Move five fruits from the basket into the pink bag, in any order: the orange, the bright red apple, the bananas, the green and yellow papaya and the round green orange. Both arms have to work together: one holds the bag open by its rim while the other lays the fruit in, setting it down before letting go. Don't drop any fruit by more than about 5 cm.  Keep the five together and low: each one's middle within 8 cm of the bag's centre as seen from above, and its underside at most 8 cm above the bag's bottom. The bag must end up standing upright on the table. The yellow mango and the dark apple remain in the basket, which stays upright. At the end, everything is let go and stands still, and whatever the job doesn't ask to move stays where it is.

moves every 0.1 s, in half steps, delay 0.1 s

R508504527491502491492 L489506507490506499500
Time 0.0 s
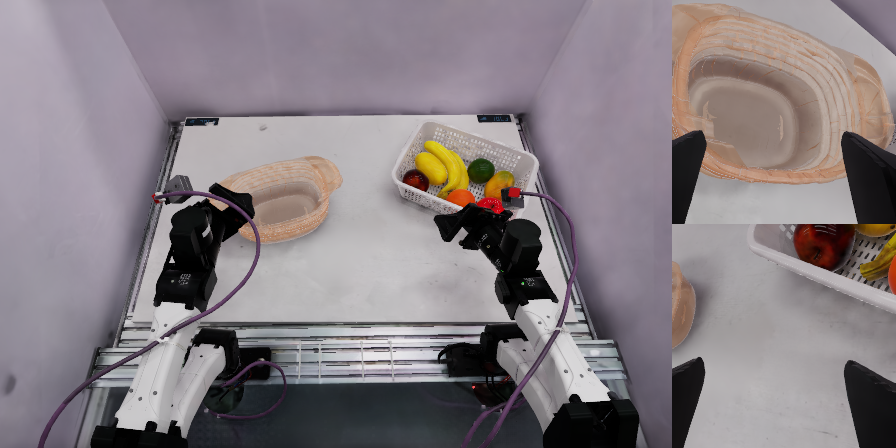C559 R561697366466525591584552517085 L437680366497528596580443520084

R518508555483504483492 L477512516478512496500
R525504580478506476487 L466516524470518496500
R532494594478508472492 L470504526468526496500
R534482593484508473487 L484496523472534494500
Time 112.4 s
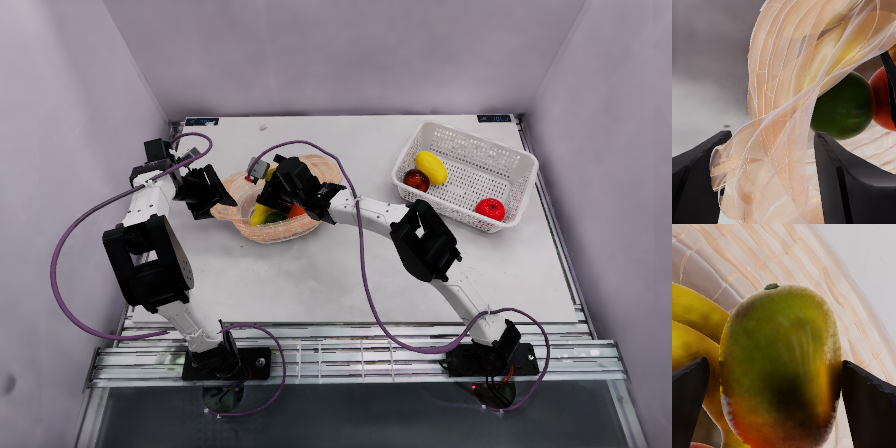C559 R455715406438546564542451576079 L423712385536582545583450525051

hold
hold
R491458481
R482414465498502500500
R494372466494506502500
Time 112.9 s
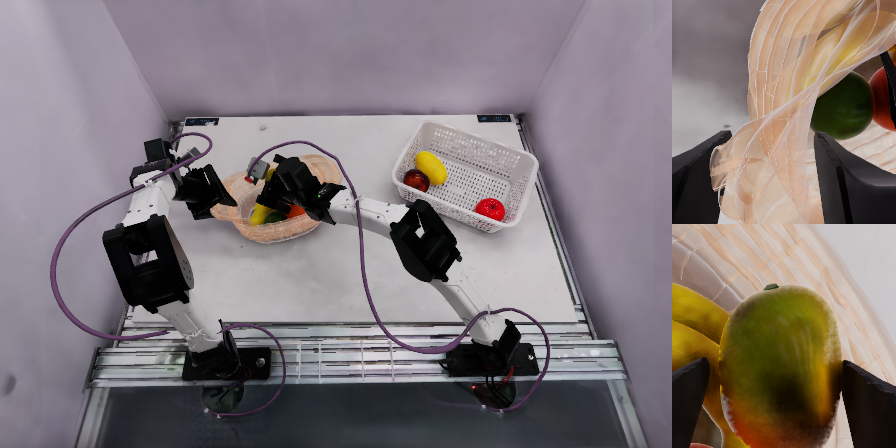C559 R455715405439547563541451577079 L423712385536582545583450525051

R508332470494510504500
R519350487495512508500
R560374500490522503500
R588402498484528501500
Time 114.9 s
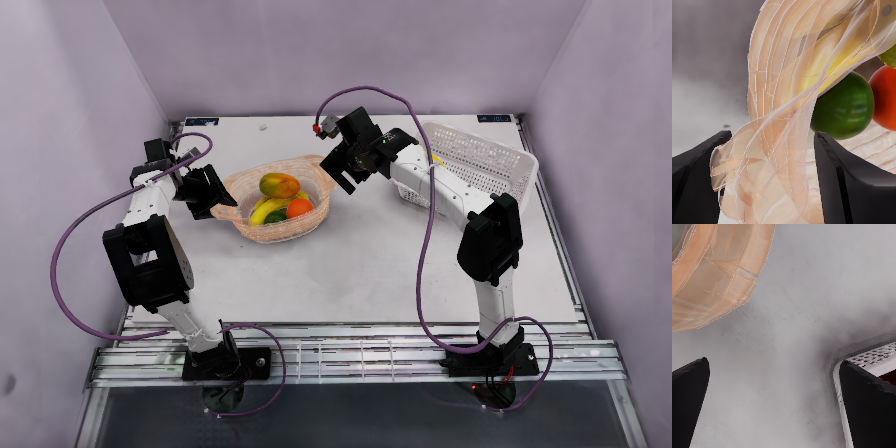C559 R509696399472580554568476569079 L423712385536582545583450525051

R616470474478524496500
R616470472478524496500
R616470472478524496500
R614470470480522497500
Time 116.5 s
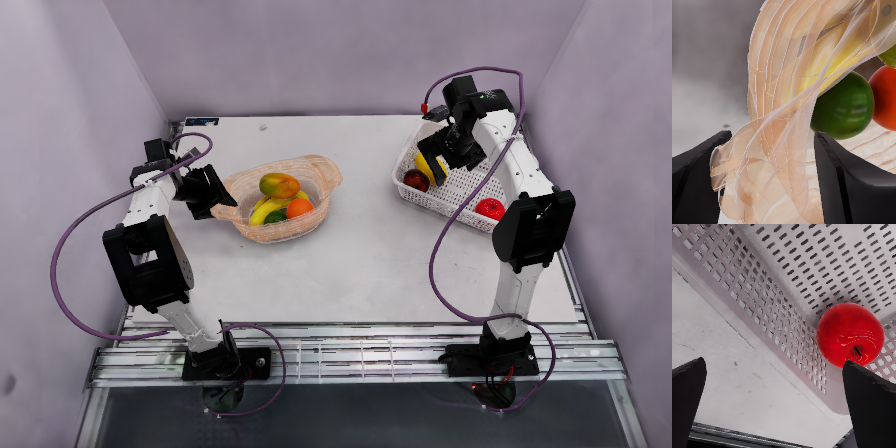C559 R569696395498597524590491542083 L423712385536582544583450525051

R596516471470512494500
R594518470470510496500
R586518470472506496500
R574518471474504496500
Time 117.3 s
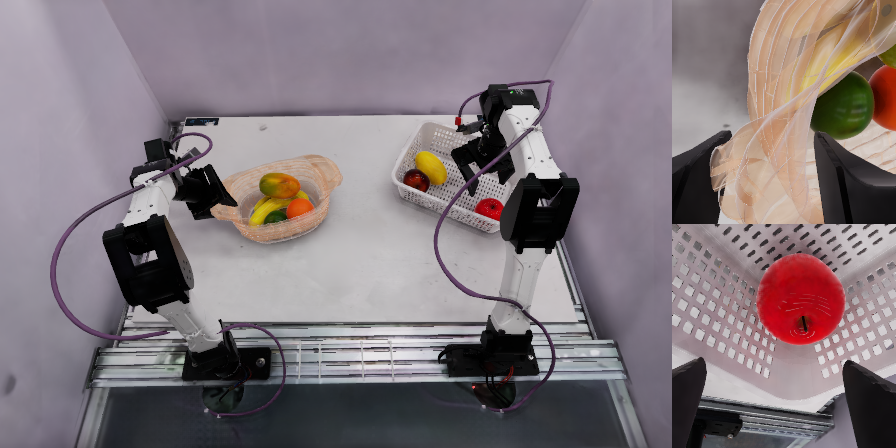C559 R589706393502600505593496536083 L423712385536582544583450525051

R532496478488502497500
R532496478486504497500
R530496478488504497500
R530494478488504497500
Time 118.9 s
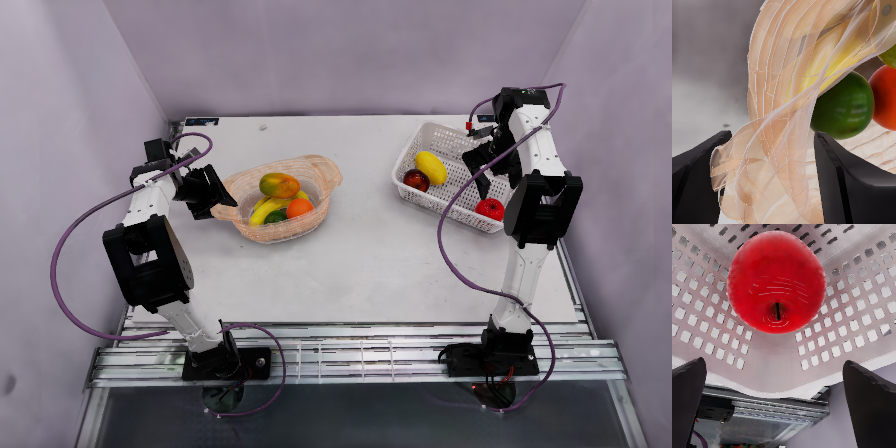C559 R596708390502600496594499534083 L423712385536582544583450525051

hold
hold
hold
hold
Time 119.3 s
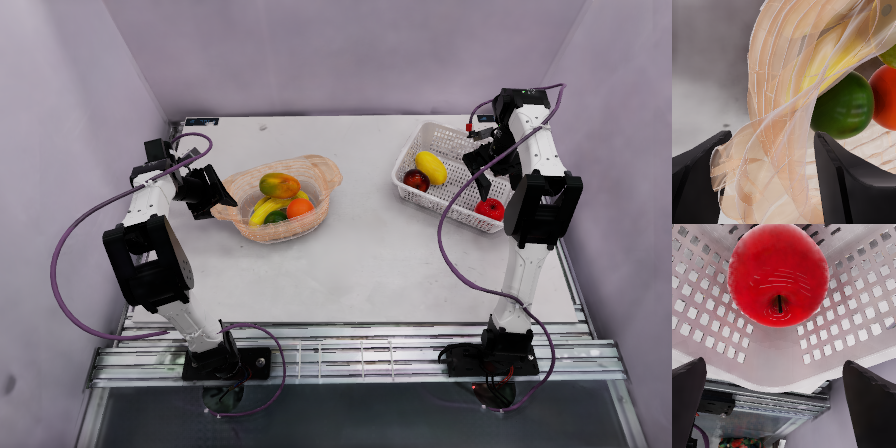C559 R596708389503600495594499534083 L423712385536582544583450525051

R502526500496500500500
R506552496488500501500
R506576494488500501500
R506590494488500501500
R504580498492500501500
R504564506
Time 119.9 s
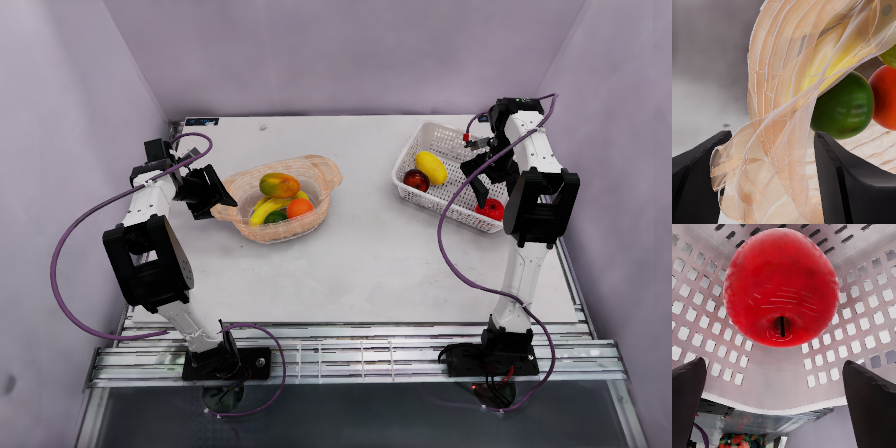C559 R596717387502599488594502534083 L423712385536582544583450525051

R503554510
R504552506
R504546504
R504540504
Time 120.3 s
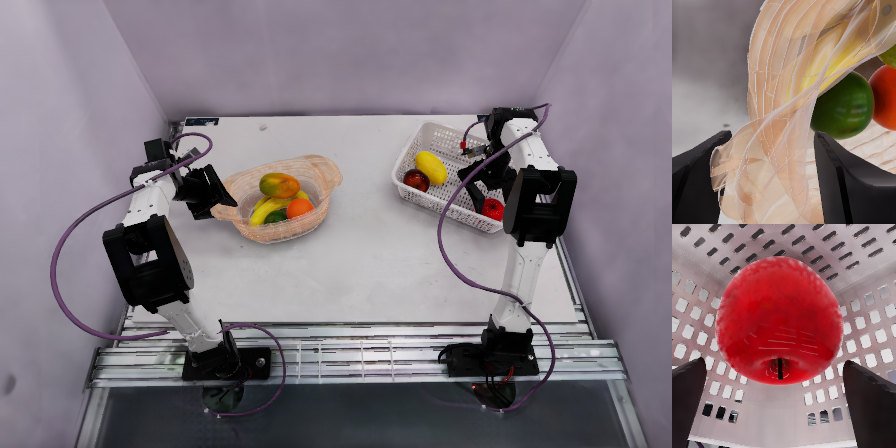C559 R596723388502599489594502534083 L423712385536582544583450525051

R502536502
R502536500
R502536498
R502538498
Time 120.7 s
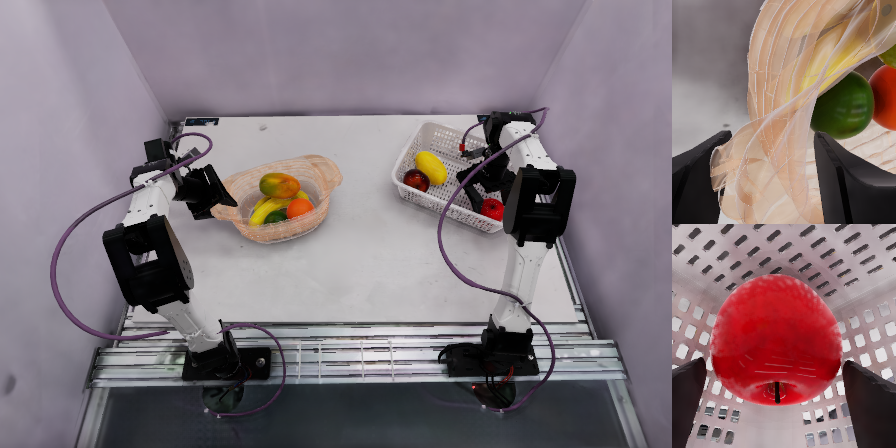C559 R596726389502599490594501534083 L423712385536582544583450525051

R502534496
R502528496
R502522496
R502518496
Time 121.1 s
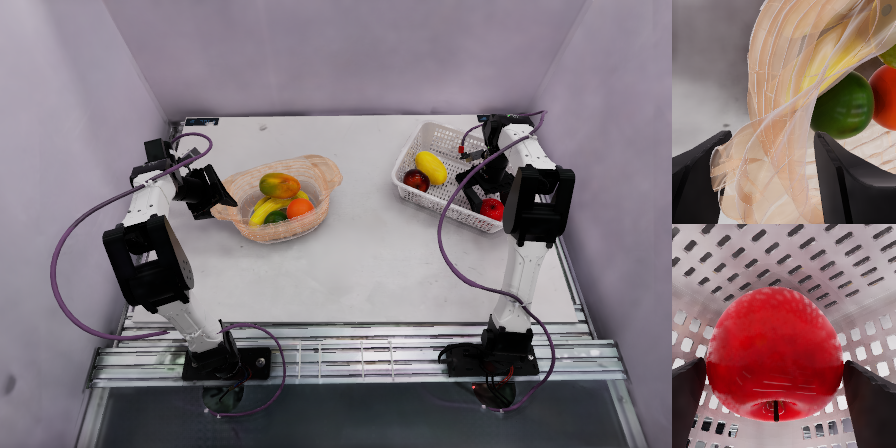C559 R596727389502600491594501534083 L423712385536582544583450525051

R500518494
R500516494
R500512496
R500506498
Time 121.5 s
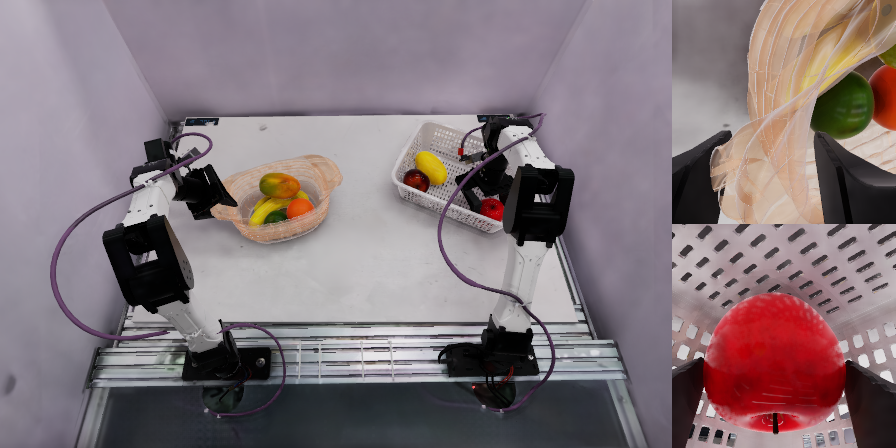C559 R597730388502599489594502534083 L423712385536582544583450525051

hold
hold
hold
hold
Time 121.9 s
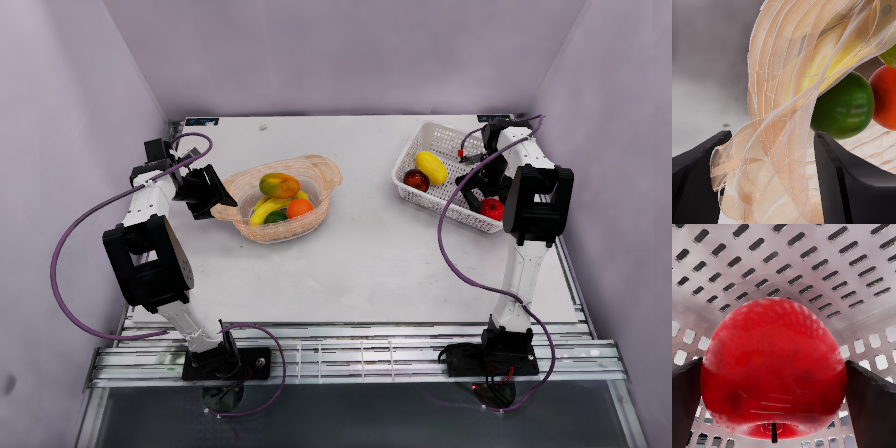C559 R597730388502599489594502534083 L423712385536582544583450525051

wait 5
R500496500502500500460
R500496500502500500460
R500496500502500500460
R500496500502500500460
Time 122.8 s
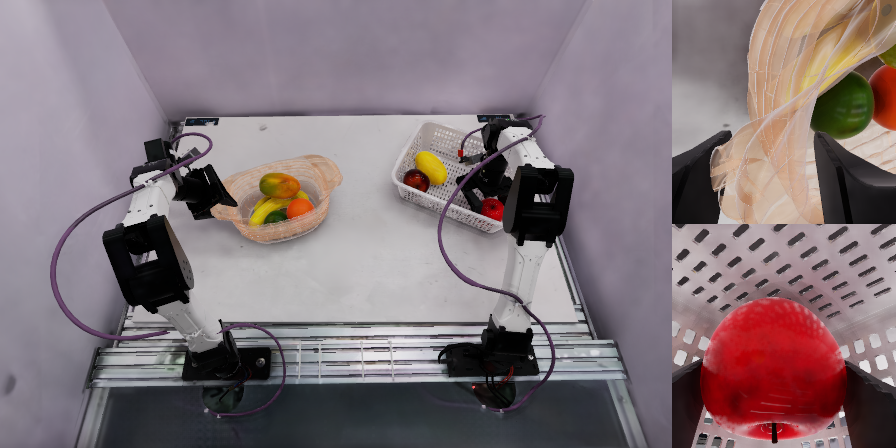C559 R597730388502599489594502534076 L423712385536582544583450525051

R500496500502500500460
R500496500500500500460
hold
hold
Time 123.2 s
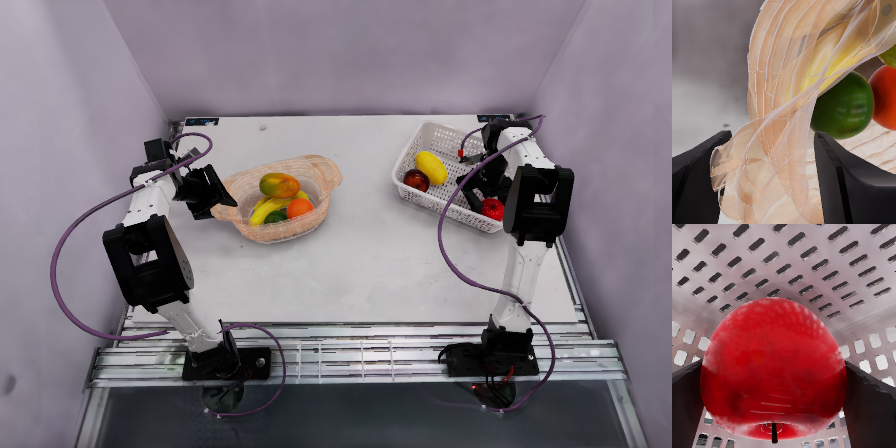C559 R597730388502599489594502534076 L423712385536582544583450525051

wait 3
R496450502504500500490
R490402501508500501490
R472360502520498503490
R456330505532498504490
R460366499528498504490
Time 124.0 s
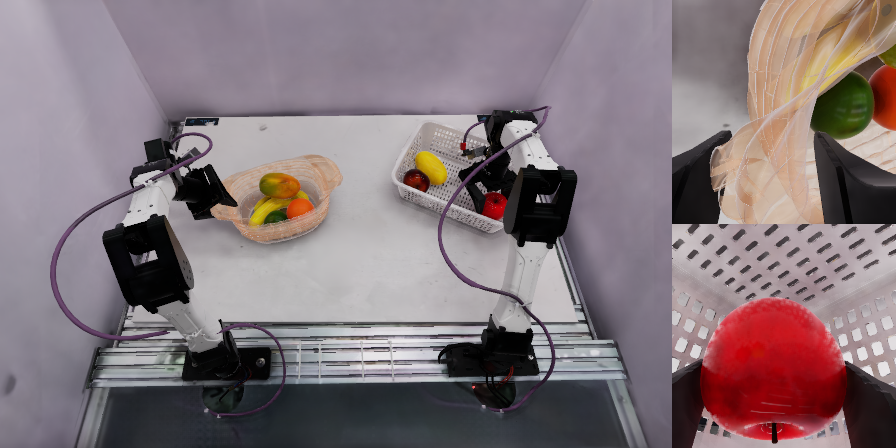C559 R597718389503600494594499534076 L423712385536582544583450525051

R436374500532498508490
R416390500531500510490
R400408501529500516490
R391412505529500520490
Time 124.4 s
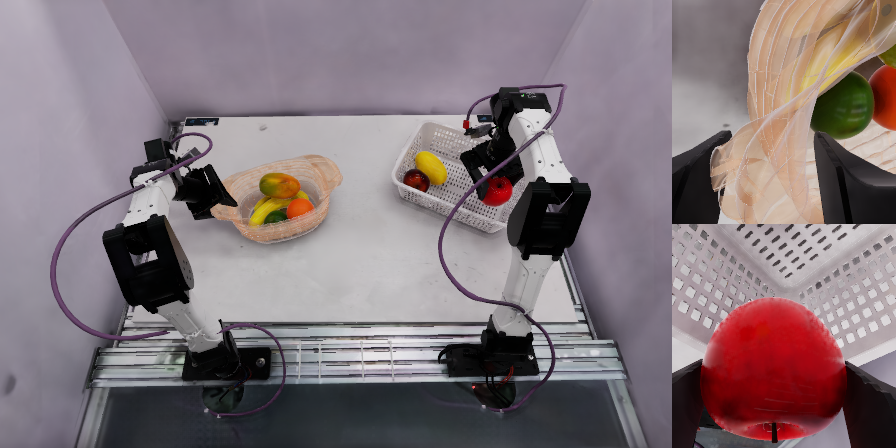C559 R587700388501600509593496537076 L423712385536582544583450525051

R391428508526500524490
R391444508522502526490
R389462508518500525490
R385470510518500527490
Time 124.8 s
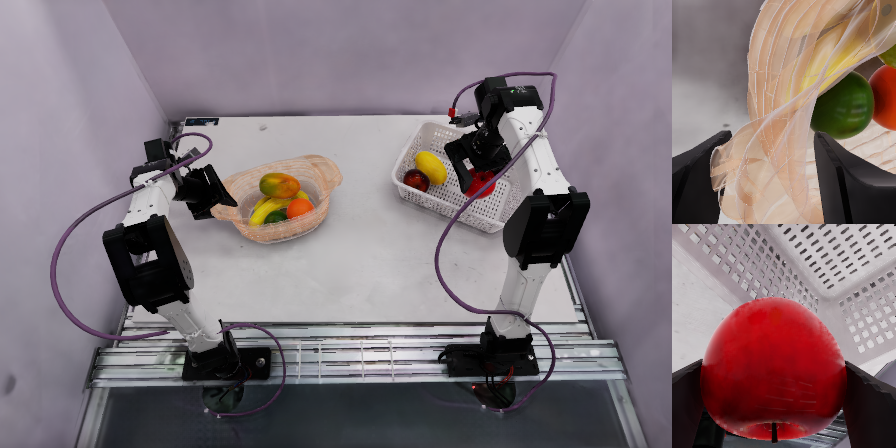C559 R573694387493599516592501538076 L423712385536582544583450525051

R383472514520500527490
R383474514522502528490
R381478512520502527490
R381480514520502527490
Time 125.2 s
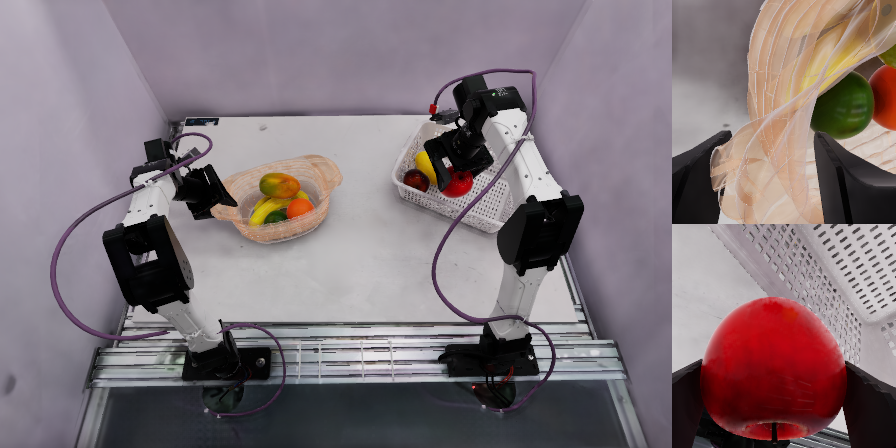C559 R561692387486597521592505540076 L423712385536582544583450525051

R381480516520500527490
R381480516520500527490
R381478516520500529490
R379474516522500530490
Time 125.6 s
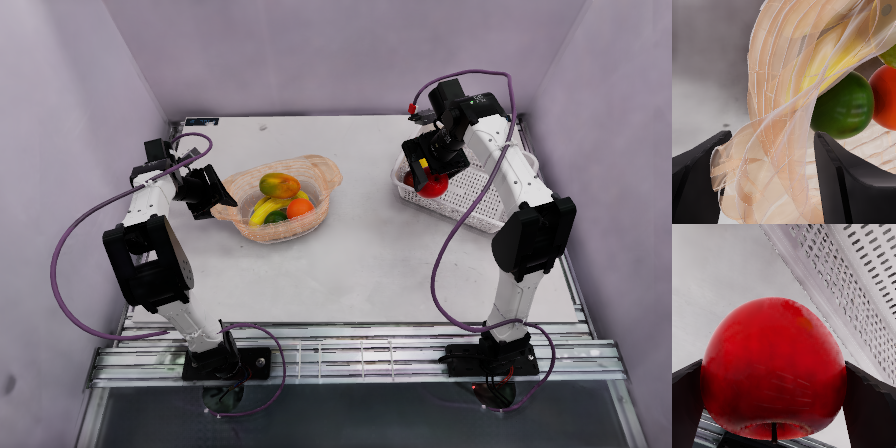C559 R546692387478594525591510541076 L423712385536582544583450525051

R379472516522500530490
R379472514522500532490
R379470514522500532490
R379470514520500531490
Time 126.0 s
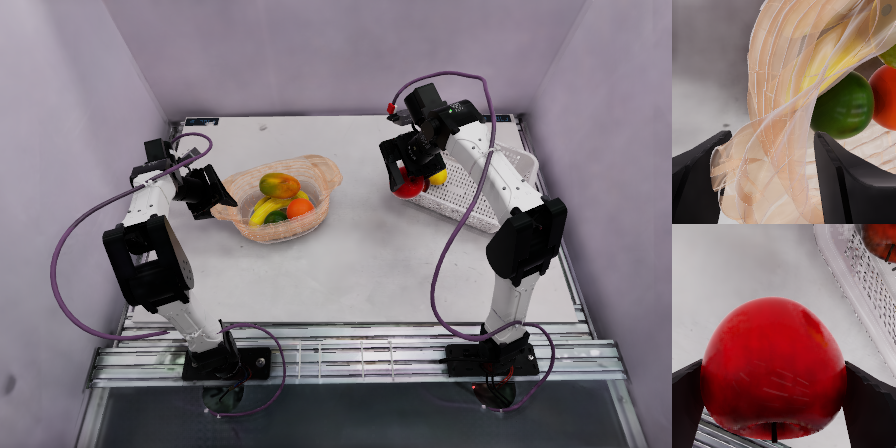C559 R532691387471591530589514543076 L423712385536582544583450525051

R377466516520500531490
R375466515522500532490
R374468517520498531490
R374472519520498531490
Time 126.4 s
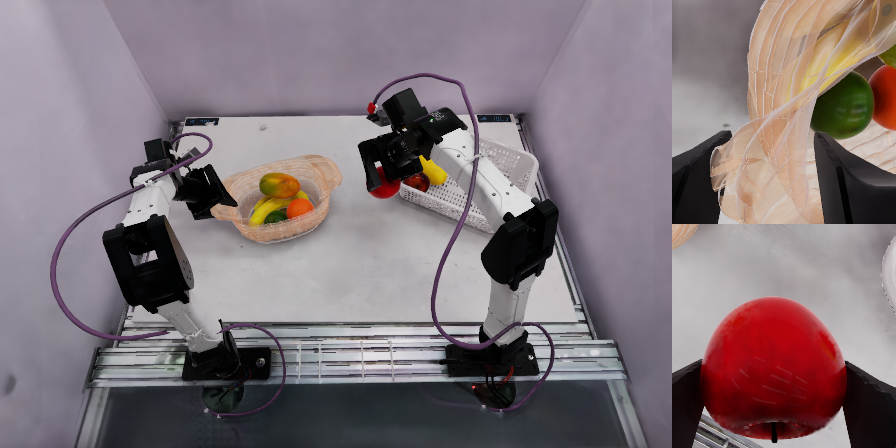C559 R517689386462585536587519546076 L423712385536582544583450525051

R374476519518500531490
R372480521518500531490
R370484523518500529490
R370484525518500529490
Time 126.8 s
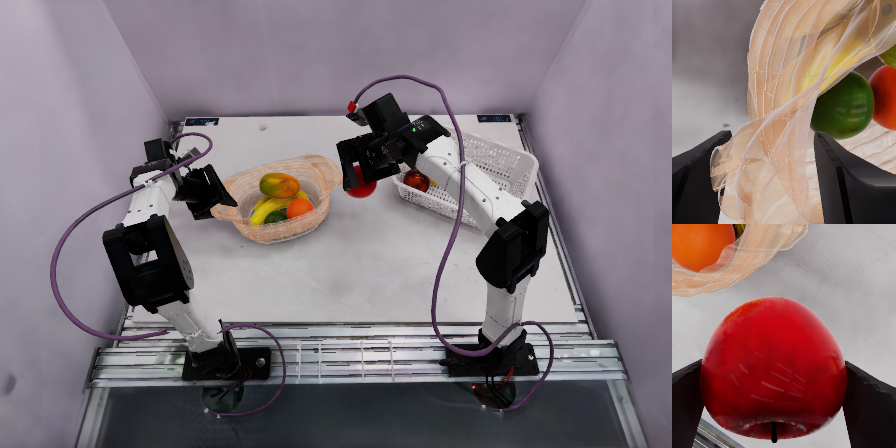C559 R503687385453579539584525549076 L423712385536582544583450525051

R372480527520500529490
R370472527522500530490
R370462529524500532490
R368458527524500534490
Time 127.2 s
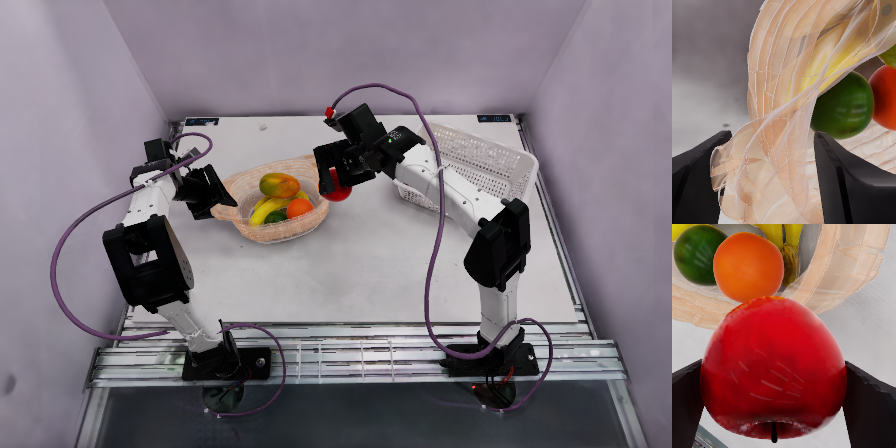C559 R489689385447574541581529552076 L423712385536582544583450525051

R368460525524500534490
R368460525522502534490
R368460523522500534490
R366458521522500534490
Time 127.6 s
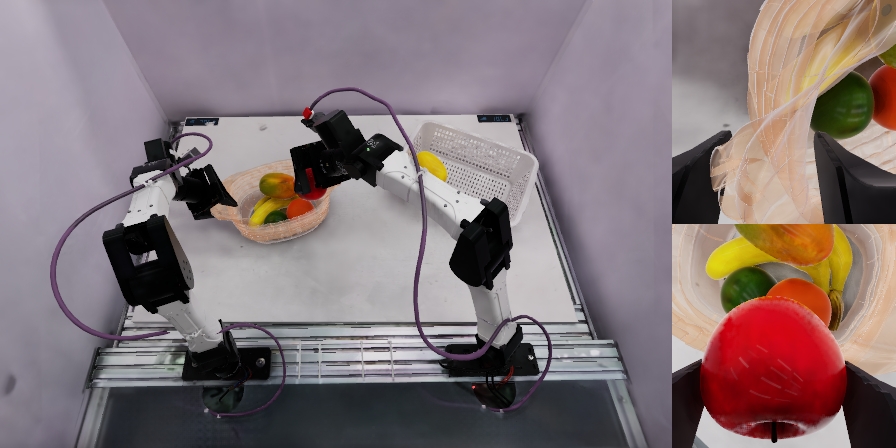C559 R474688386440567544577532555076 L423712385536582544583450525051

R368462519522500536490
R369464517524500536490
R373478515520500531490
R377488516516500527490
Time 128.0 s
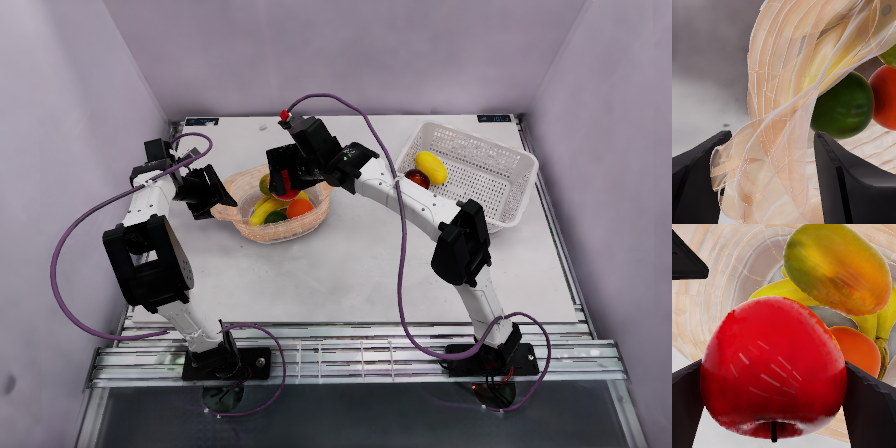C559 R460689387435559547573535558076 L423712385536582544583450525051

R401512515509500517490
R427536511502502506490
R453556509496502498490
R468562506494502494490
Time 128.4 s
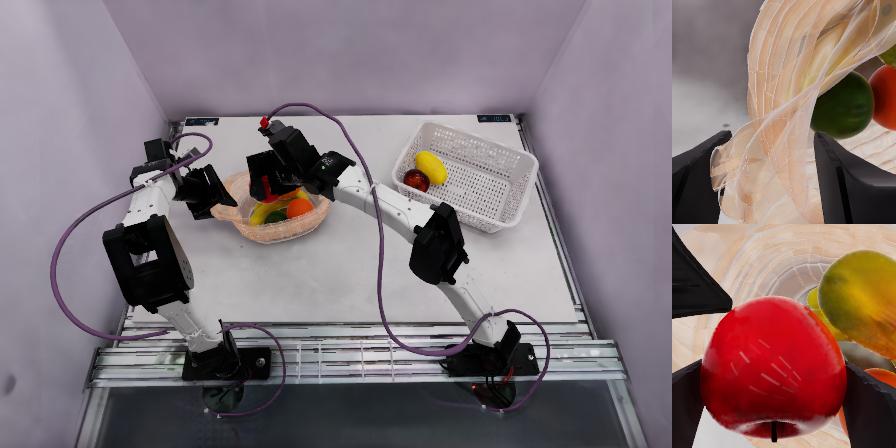C559 R450696388434559547573535559076 L423712385536582544583450525051

R474548500
R476540498498502500490
R476530498502502504490
R474534498502500504490
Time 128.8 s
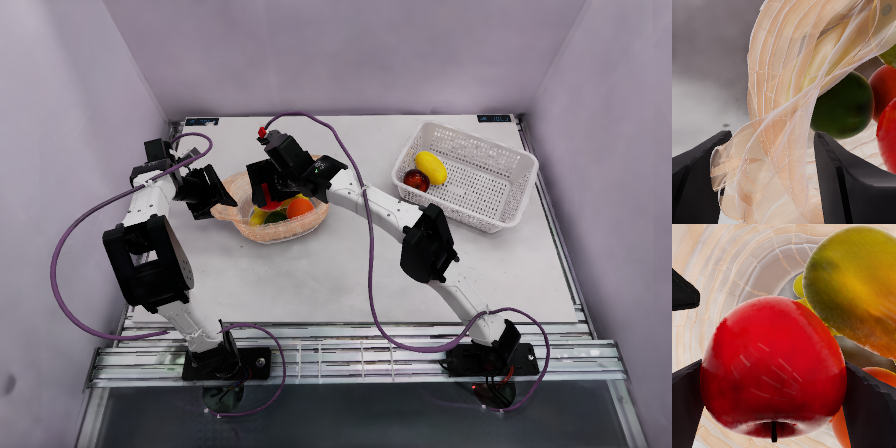C559 R450704388438565544575533557076 L423712385536582544583450525051

R472540498
R470528500504500506490
R466516502505500508490
R466516502505500508490
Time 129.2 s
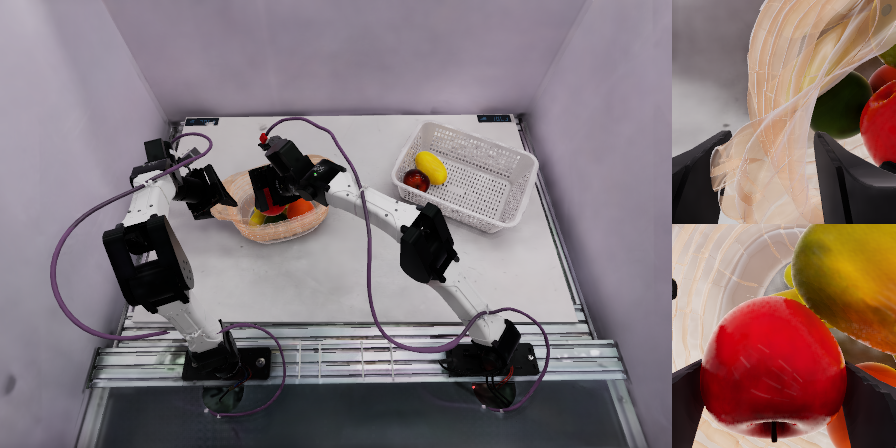C559 R451708388439566544576532557076 L423712385536582544583450525051

R468520502505500508490
R468524502505500508490
R468530500503500508490
R468522500505500510490
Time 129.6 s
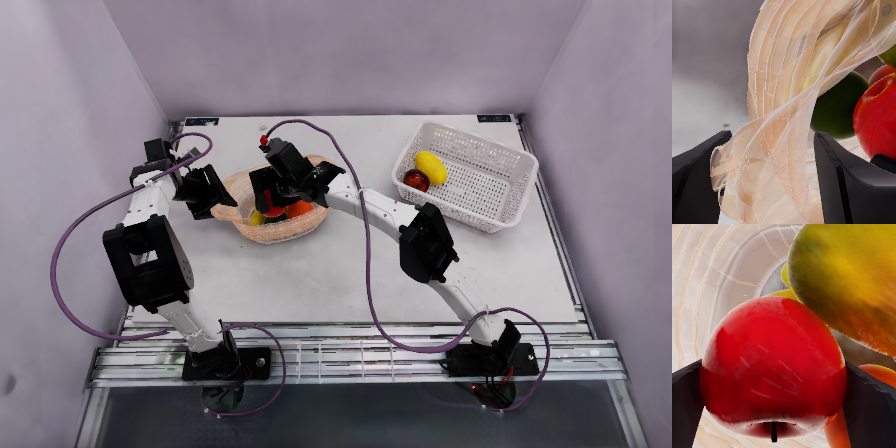C559 R451711388440567543576532556076 L423712385536582544583450525051

R466512502505500510490
R468508502505500510490
R474508502503500508490
R474508502503500508514
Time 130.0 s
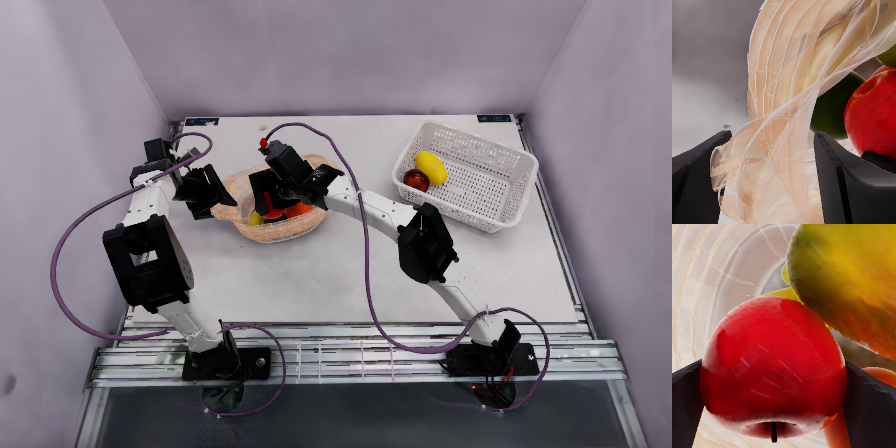C559 R450711388439566544576532557076 L423712385536582545583450525051

R474508502503500508508
R474508502503500508508
R480508501504500506500
R486506499
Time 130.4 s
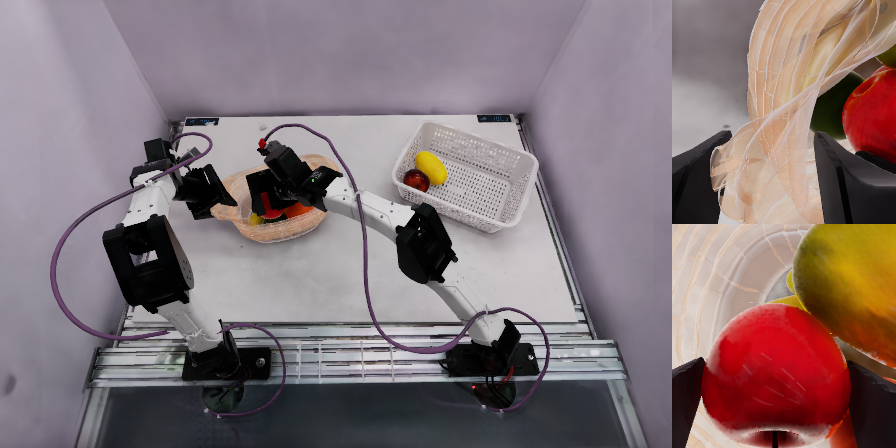C559 R448713388437564544575534557083 L423712385536582545583450525051

R494498500
R498494502
R502494502
R502496502
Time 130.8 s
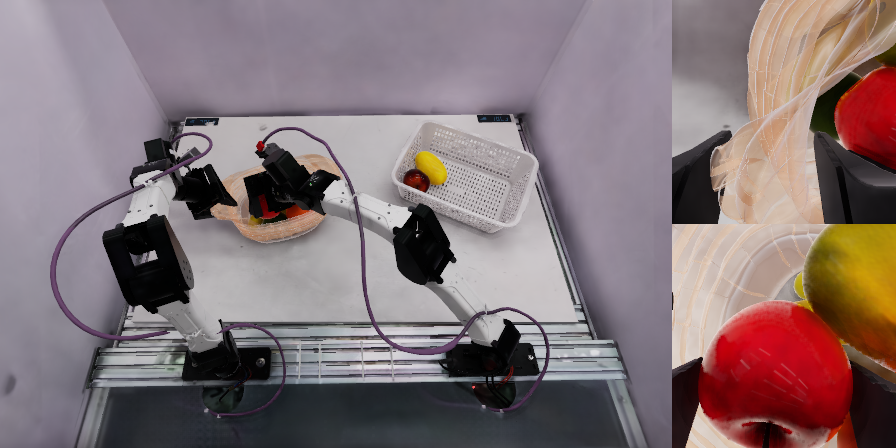C559 R447713388436563545574534558083 L423712385536582545583450525051

hold
R504498500
R504498500
hold
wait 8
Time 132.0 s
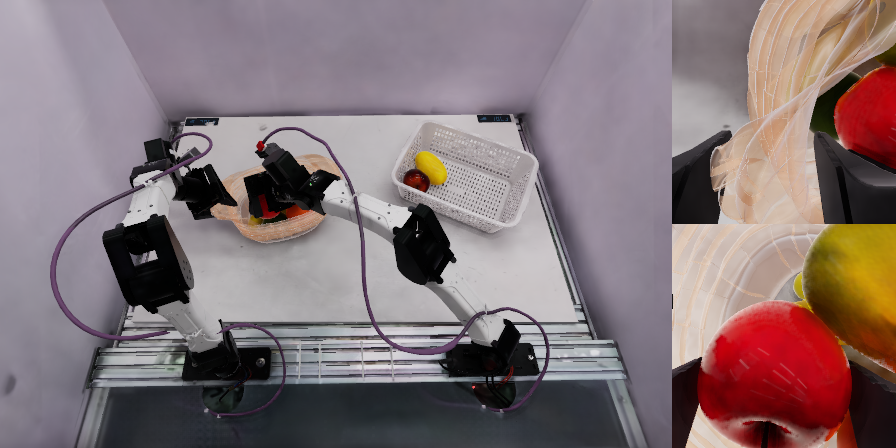C559 R447713388437563545574534557083 L423712385536582545583450525051

R502496500
R500496500
R496496502498500504500
R492498501494500506500
R486498501491500509500
R480498499489500511500
R474498498489498513500
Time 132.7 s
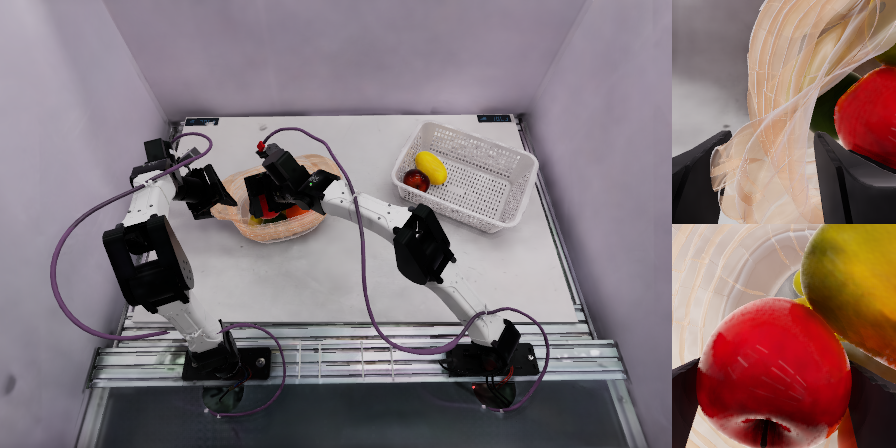C559 R447713388437563544575536556083 L423712385536582545583450525051

R472502498487496513500
R478504498489496511500
R484504499491496509500
R490502499494498506500
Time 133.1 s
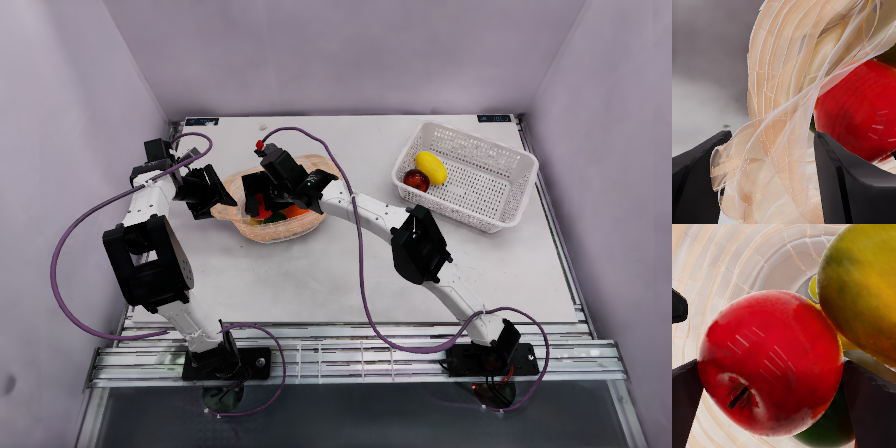C559 R444713387434562542573541555083 L423712385536582545583450525051

R492500503496498506500
R494500504496498506500
R492500503498498506500
R494500504
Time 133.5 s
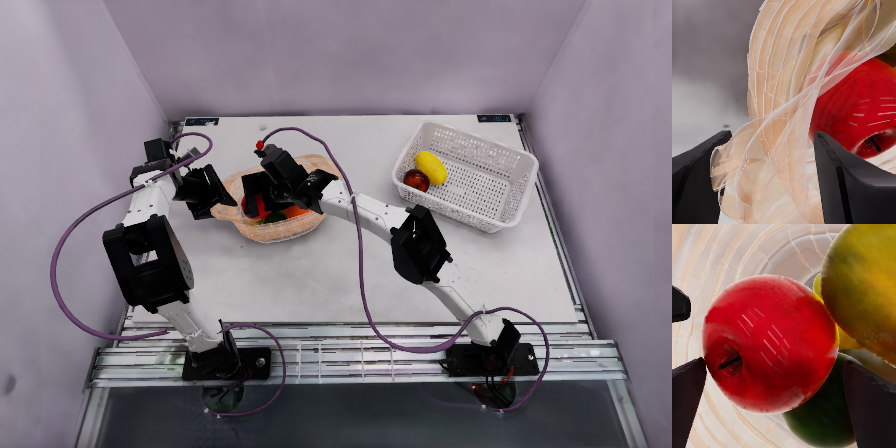C559 R444713387433562540572542555083 L423712385536582545583450525051

R494500504
R494498504
R496498506
R498496506
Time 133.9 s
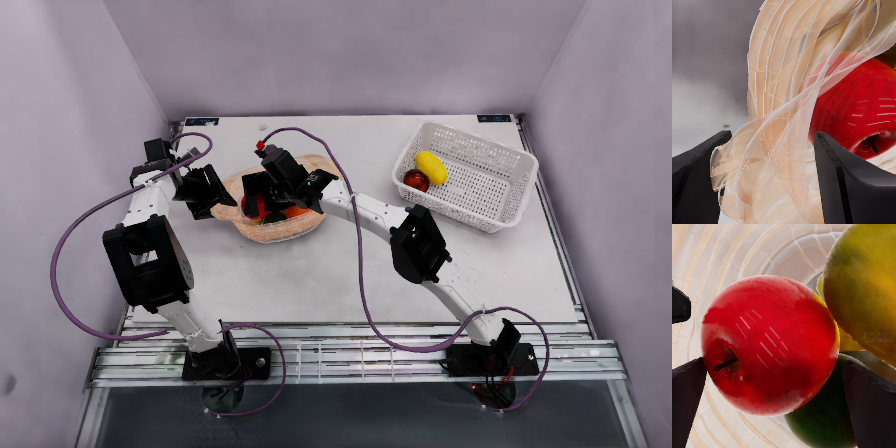C559 R443714387432562539571544555083 L423712385536582545583450526051

R500496504
R500496502
hold
hold
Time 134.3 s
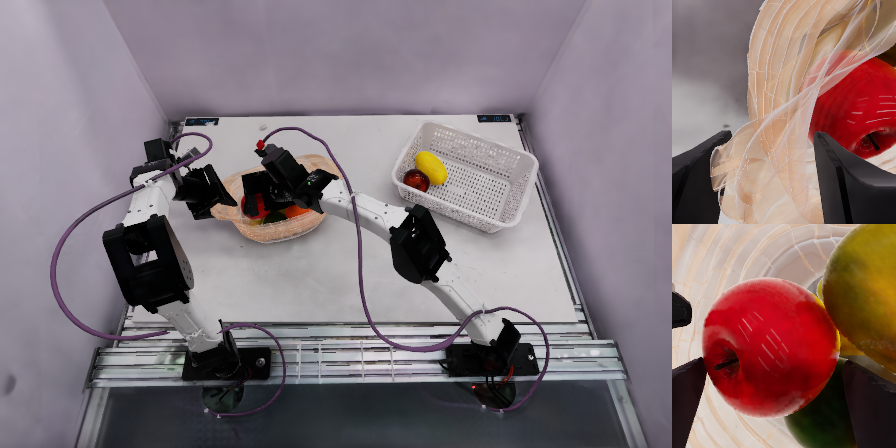C559 R443713387432561540571544555083 L423712385536582544583450526051

hold
R506498500502498496500
R512496501504496494500
R518496499505492492500
R524494500507490490500
R524494500505492492500
R528494500507492490500
R534494498507492488500
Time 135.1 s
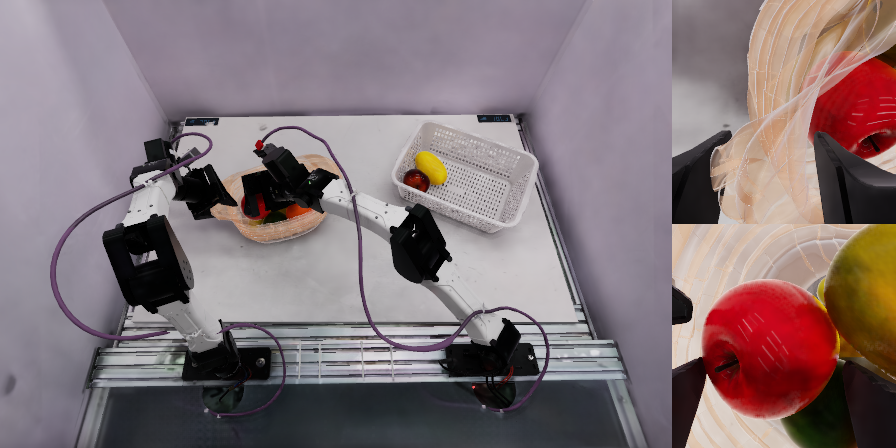C559 R443713387430561538569543558083 L423712385536582544583450526051

R534494498505494488500
R534492498505496488500
R532492500503498490500
R530494500501500490500
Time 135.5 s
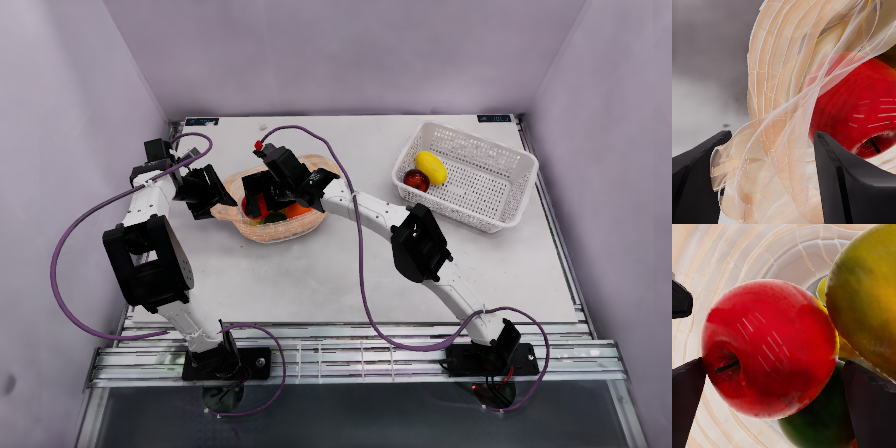C559 R444713387430561537568541561083 L423712385536582544583450526051

R530494498501500490500
R530494498501500490500
R528494498501500492500
R522496500501502492500
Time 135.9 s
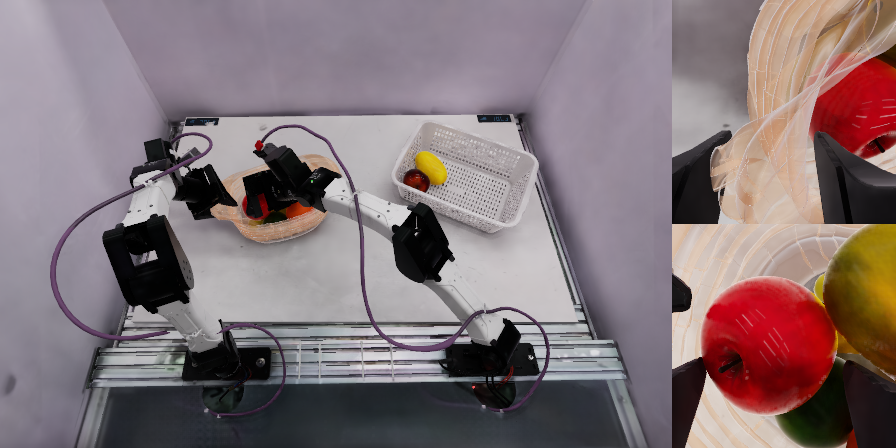C559 R446713387431562536568539562083 L423712385536582544583450526051

R514500503
R506504504
R502504504
R502504506
